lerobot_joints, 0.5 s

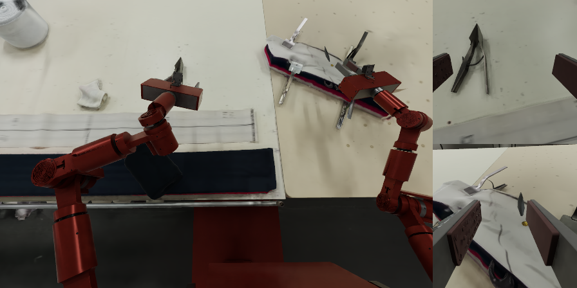R joints 145 -76 -86 -59 36 50 -26, 743 -361 144, 92 22 -32, 22 -97 -5, 41. L joints 3 67 -7 -93 -42 74 -61, 634 255 175, 77 -8 -64, -18 -98 -9, 94. Camera 234 136 716, 30 0 -95, 1 -100 0
{"right_j1.pos": 144.9, "right_j2.pos": -75.6, "right_j3.pos": -86.2, "right_j4.pos": -59.2, "right_j5.pos": 36.1, "right_j6.pos": 49.8, "right_j7.pos": -26.1, "right_grip.pos": 44, "left_j1.pos": 2.9, "left_j2.pos": 67.4, "left_j3.pos": -6.7, "left_j4.pos": -93.3, "left_j5.pos": -41.7, "left_j6.pos": 73.8, "left_j7.pos": -61.2, "left_grip.pos": 100}

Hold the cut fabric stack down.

{"right_j1.pos": 144.6, "right_j2.pos": -75.8, "right_j3.pos": -87.2, "right_j4.pos": -58.7, "right_j5.pos": 37.4, "right_j6.pos": 48.5, "right_j7.pos": -27.2, "right_grip.pos": 44, "left_j1.pos": 3.1, "left_j2.pos": 67.3, "left_j3.pos": -6.9, "left_j4.pos": -94.9, "left_j5.pos": -40.0, "left_j6.pos": 74.3, "left_j7.pos": -62.0, "left_grip.pos": 100}
